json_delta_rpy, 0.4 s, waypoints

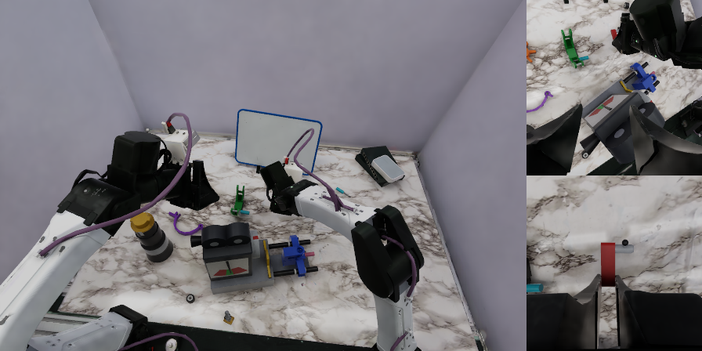R 409 -32 63, 62 -2 -78, -8 -100 -4, 15. L 278 156 294, 66 -53 -54, -38 -85 36, 54. Camera -77 5 810, 63 4 -78, 9 -100 3

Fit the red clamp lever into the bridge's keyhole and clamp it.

{"right": {"position": {"x": -33.7, "y": -0.8, "z": 81.7}, "rotation": {"roll": 9.5, "pitch": -10.3, "yaw": 10.1}, "grip": 0.00}, "left": {"position": {"x": 0.1, "y": -73.9, "z": -2.3}, "rotation": {"roll": -14.0, "pitch": 8.2, "yaw": 2.0}, "grip": 0.40}}
